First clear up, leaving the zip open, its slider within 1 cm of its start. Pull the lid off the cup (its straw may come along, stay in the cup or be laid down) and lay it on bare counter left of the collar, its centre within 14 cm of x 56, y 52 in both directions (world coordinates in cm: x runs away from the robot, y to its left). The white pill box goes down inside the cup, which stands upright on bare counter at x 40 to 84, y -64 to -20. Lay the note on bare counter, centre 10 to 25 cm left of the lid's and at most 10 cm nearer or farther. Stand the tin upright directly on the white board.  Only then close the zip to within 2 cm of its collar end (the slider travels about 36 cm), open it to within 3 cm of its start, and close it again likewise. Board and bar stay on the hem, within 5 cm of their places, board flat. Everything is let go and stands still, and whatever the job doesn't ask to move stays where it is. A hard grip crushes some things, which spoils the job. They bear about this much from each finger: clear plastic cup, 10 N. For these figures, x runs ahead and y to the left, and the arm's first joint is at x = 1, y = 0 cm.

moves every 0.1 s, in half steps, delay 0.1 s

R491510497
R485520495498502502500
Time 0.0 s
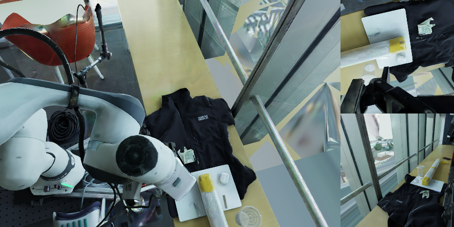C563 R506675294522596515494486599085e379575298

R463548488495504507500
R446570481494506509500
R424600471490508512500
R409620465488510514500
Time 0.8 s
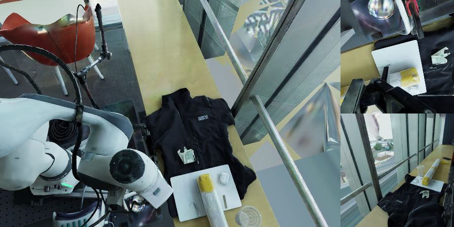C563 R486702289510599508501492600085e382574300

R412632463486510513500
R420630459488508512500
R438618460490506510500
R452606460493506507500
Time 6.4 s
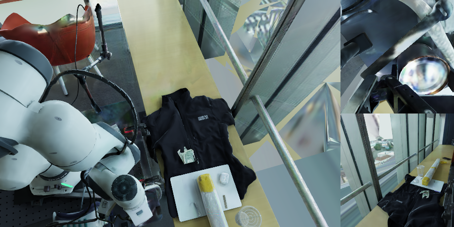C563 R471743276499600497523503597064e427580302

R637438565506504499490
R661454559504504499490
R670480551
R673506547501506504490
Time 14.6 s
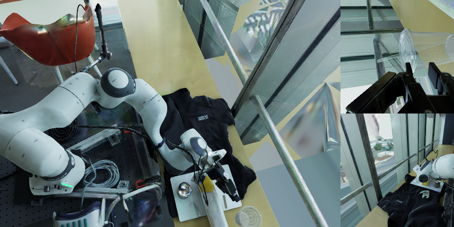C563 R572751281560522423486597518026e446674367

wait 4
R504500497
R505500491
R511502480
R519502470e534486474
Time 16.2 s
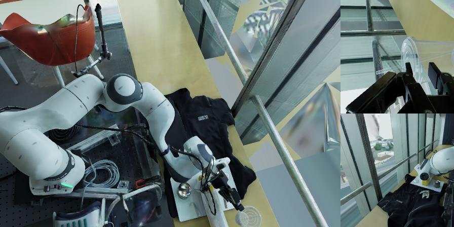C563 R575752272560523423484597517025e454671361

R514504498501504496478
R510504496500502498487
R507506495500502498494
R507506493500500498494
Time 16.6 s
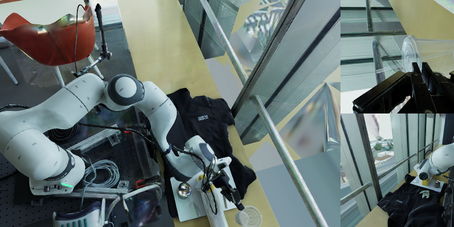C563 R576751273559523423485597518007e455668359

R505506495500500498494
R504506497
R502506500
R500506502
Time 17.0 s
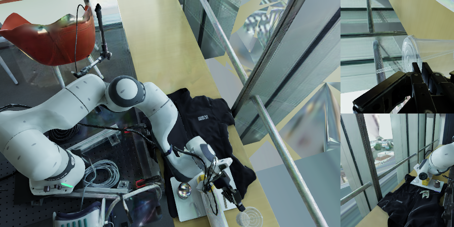C563 R577751272559522422486598517007e456669358

R498504502
R498504502
R498504502
R498504502
R498504502
R498504500
R498504500
R498504500
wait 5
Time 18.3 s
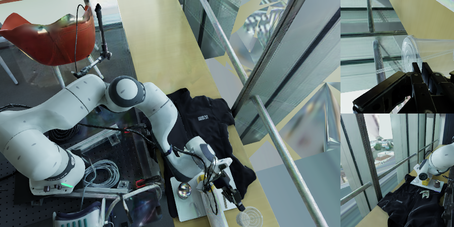C563 R577752272559522423487598517007e456669358

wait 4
R496502503
R493500505
R488500514e501474506
R481500522e500466510
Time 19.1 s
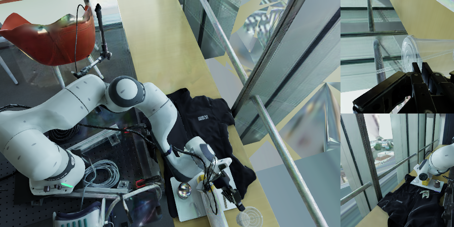C563 R577752272560521423487598517007e456669359

R475500531
R470498540
R471498544505504503494
R473498543505504503494e498444513
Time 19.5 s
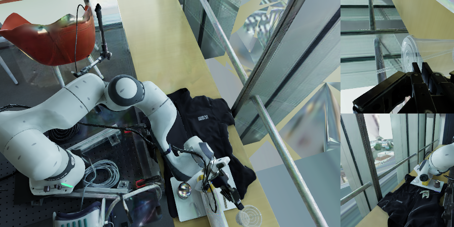C563 R576752274561520423487598516007e455668360

R478498534505504503494e505444505
R483498527504504501494
R485498519504506501494
R488498514504506501494
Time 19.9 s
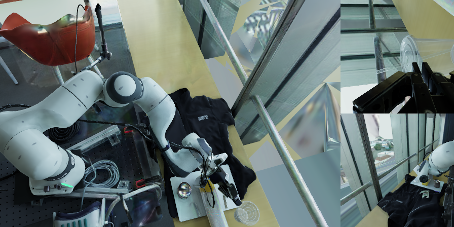C563 R574752277561520424487598515007e454665361

R490498510505506503494
R492498510505504503494
R493496507507504505494
R495494505507504507494e518448485
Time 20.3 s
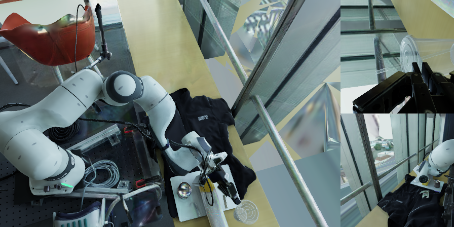C563 R574752278560521423487598516007e455663361

R496494503510502508494e519446482
R498492500510502508494
R500490498512502510494
R499488496512500510494
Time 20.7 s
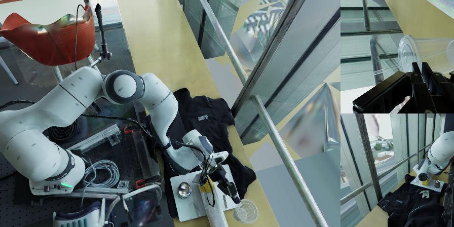C563 R573751279559526423485597521007e457656359

R501486492512498512494
R500486488513498514494
R501482484511498514494
R503480481510498512494
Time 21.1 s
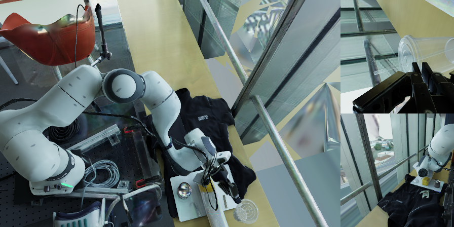C563 R574750279557534425481594528007e459651357

R504470477506500509494
R505460473503500508494
R507434470
R508410466
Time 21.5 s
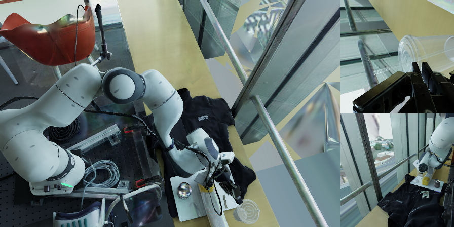C563 R575747278556540428477591533007e460645354

R508380466494500503494
R506358466494500503494
R501354469494500503494
R495358474494500501494
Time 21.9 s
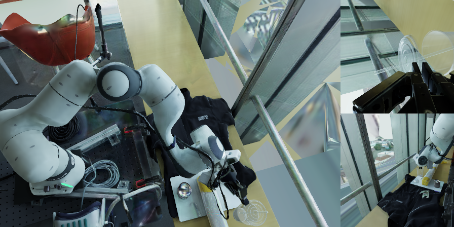C563 R577733276556541428476591534007e459636352

R490388479494500501494
R487416484492500501494
R485448486492500501494
R487466484492502501494
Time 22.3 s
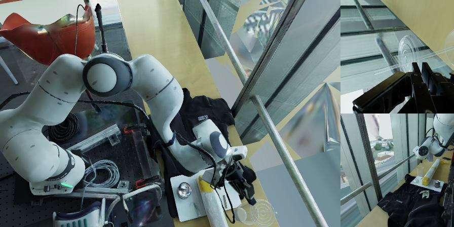C563 R578719276556542429476591535007e457625350

R491474483490502502494
R495476481490502500494
R495476481490502500494
R495476481492502499494
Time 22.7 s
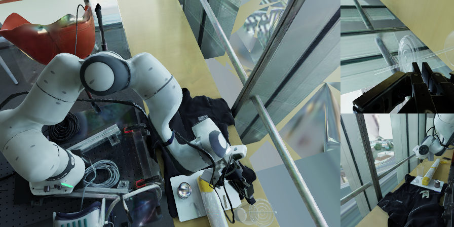C563 R577718276556543429475590534007e456623350

R497478484492502499494
R500484488494502499494
R501492494
hold
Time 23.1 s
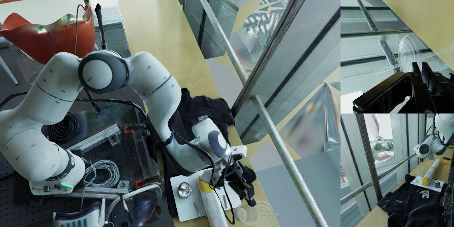C563 R576715274556541428475591532007e455623351

hold
R504504497
R504502499
R504500499
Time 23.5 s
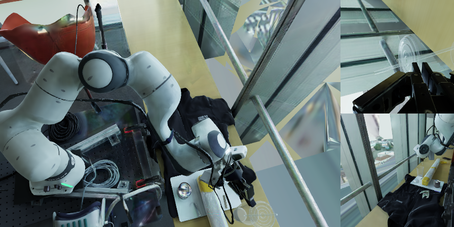C563 R576715273555540427475592532007e455623351

R506498501
R506498501
R506498501
R504500501
hold
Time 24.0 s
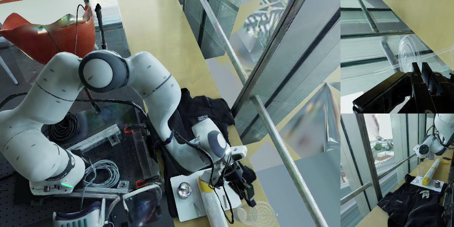C563 R576715273555540427475592531007e455624352

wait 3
R494500511502498502494
R486500525
R468496562507494507494
R448494595512492512494
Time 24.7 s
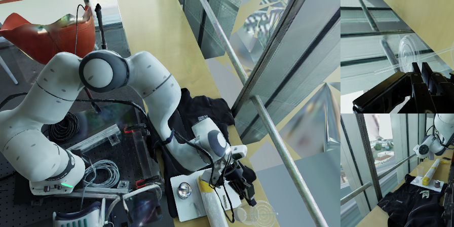C563 R576715275556540427475592531007e454623352

R420492632518490519494
R400488656521490525494
R384490669523490528494
R376490672526490530494
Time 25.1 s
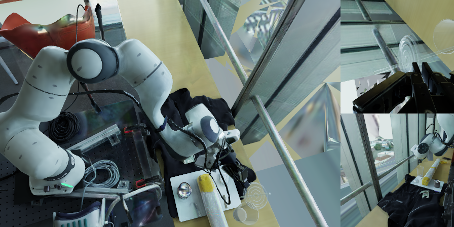C563 R571714293558546433468589533007e447616356

R374494671526490532494
R373494667526490532494
R377496666526488532494
R379496666524488530494
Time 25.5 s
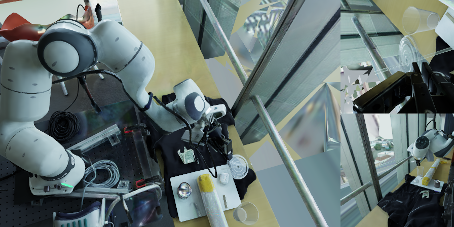C563 R558714319555559441456581539007e436602354

R383498665524488530494
R385500665522488531494
R389502664521488529494
R394502661521486527494
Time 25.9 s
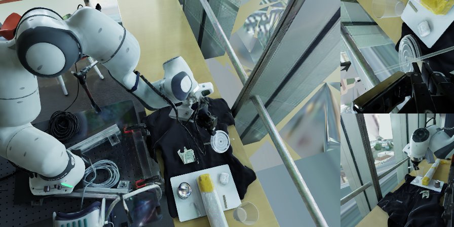C563 R544715345550571451444570544007e428593349

R398504660519486525494
R402506659519486525494
R408508660517488525494
R415508663516488524494
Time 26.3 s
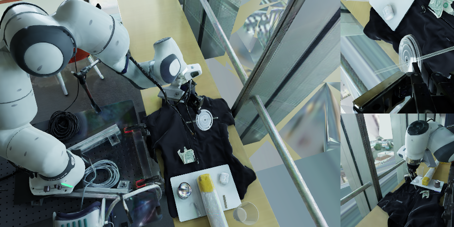C563 R530718371543582462433558547007e424591348

R421510664516488522494
R425514663516488522494
R431522662514488520494
R437530663514488520494
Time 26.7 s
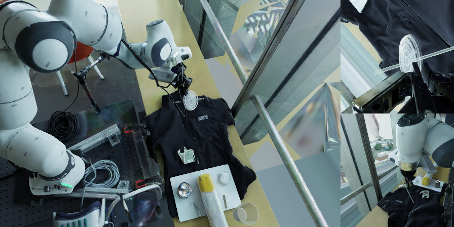C563 R516719396535589472424545548007e422592351

R444538664514488520494
R446542666514488520494
R452550663511488518494
R454556663511488518494
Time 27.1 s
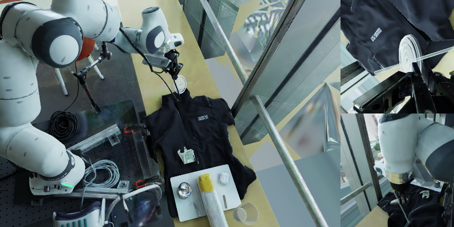C563 R505724421528594482418533546007e423597358

R459572649511490516494
R465588638511492514494
R477610610508494513494
R483624590506494511494
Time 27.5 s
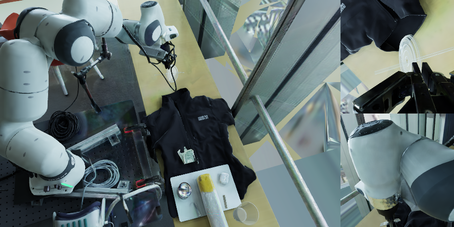C563 R496733443521597489413523544007e426608366

R495628564505496507494
R502624548505498505494
R508600535
R511578527
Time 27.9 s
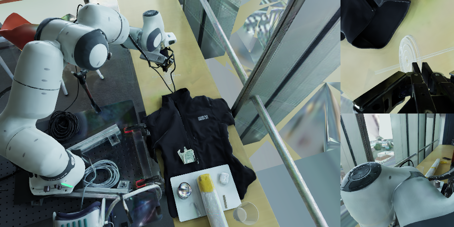C563 R493751450517598489412520542007e429621373

R510548523
R509526519
R507510517506500499521
R505504515506500499521
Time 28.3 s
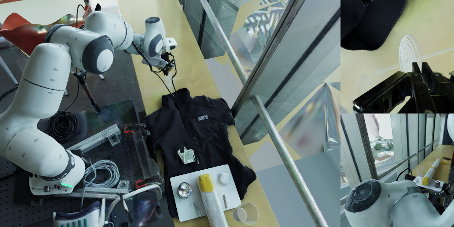C563 R494759451516598490411519542007e431628375

R502502514504500499520
R502502512504500499510
R502504510
R499504508
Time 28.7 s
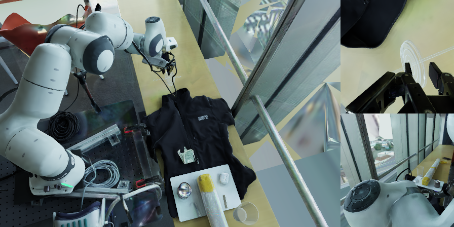C563 R495759452517598490411519542028e431629375

R499504506
R501504504
hold
hold
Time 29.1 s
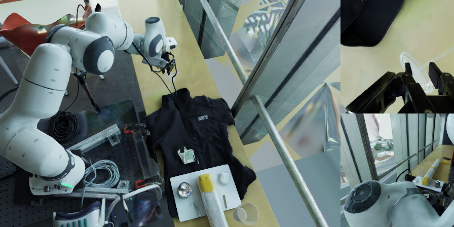C563 R494760453517598491411519542028e431629375

hold
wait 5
R498486500
R496472501
R494442487
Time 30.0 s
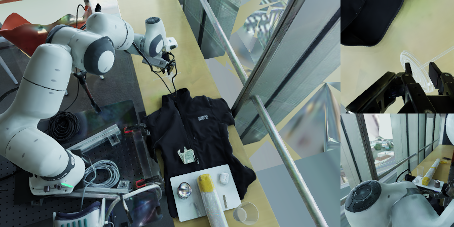C563 R495759453517598492411519542028e432629375

R491414473
R494398430498504498505
R495392389495506497505
R504410341493508495505
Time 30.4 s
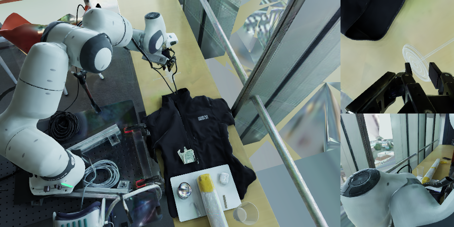C563 R496751453518598494412519543030e431623373

R509430312493510493500
R512454293495510493500
R509466287497510494500
R507476288497510494500
